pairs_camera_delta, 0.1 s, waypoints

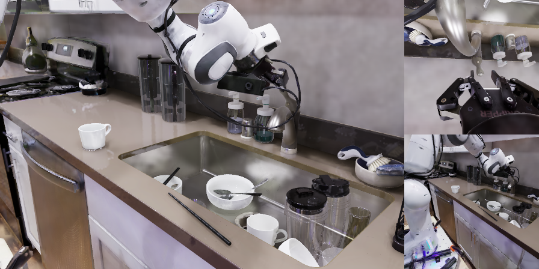R 211 -140 994, 55 37 75, -73 -22 64, 49. Camera 436, 0 -94 -34

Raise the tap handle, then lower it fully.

position x=+5 y=-9 z=+15 rotation rx=+3.5 ry=+4.5 rz=-1.3 grip=+1
